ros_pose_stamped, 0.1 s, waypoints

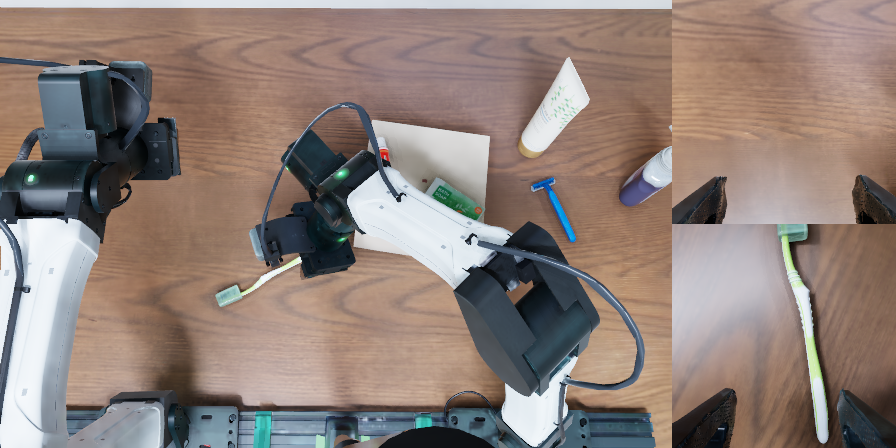R 247 63 74, -18 39 -90, 94 33 -5, 50. L 357 251 253, 64 -1 -77, 0 -100 1, 61. Camera 19 13 895, 33 0 -94, 1 -100 0
right_pose: {position: {x: 0.2470, y: 0.0629, z: 0.0739}, orientation: {x: -0.569, y: -0.793, z: -0.107, w: 0.190}}
right_gripper: {position: 0.0498}
left_pose: {position: {x: 0.3575, y: 0.2510, z: 0.2530}, orientation: {x: 0.941, y: 0.000, z: 0.339, w: 0.006}}
left_gripper: {position: 0.0606}

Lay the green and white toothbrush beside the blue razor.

right_pose: {position: {x: 0.2536, y: 0.1039, z: 0.0678}, orientation: {x: -0.514, y: -0.820, z: -0.136, w: 0.214}}
right_gripper: {position: 0.0505}
left_pose: {position: {x: 0.3581, y: 0.2502, z: 0.2532}, orientation: {x: 0.940, y: 0.005, z: 0.341, w: 0.007}}
left_gripper: {position: 0.0596}
